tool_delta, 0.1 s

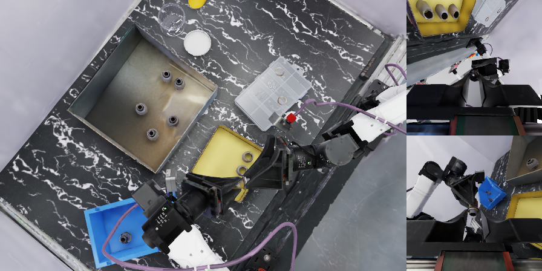R 108 788 11, -99 -4 -11, -9 87 49, 38. L 71 789 -5, 61 61 50, -7 -59 80, 26. Camera 1027, 0 99 14, 100 0 0

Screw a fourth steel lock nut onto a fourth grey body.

R497502497499498498501 L506498499501503500474
